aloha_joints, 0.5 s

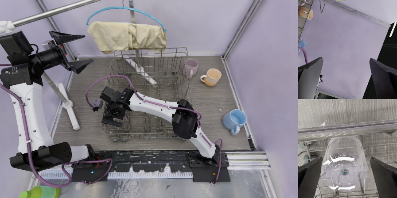R joints 65 129 117 -51 -8 -18, 208 172 99, 5 47 -88, 100 -9 1, 88. L joints 16 77 99 -46 59 -85, 323 233 469, 70 -68 -21, 35 7 94, 89. Camera -112 -6 856, 50 1 -87, -1 -100 -1
[0.287, 1.347, 1.729, -0.805, 1.028, -1.492, 1.00, 1.131, 2.251, 2.041, -0.891, -0.144, -0.320, 1.00]

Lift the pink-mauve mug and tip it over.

[0.287, 1.347, 1.729, -0.805, 1.028, -1.492, 1.00, 0.995, 1.969, 1.945, -1.050, -0.143, -0.267, 1.00]
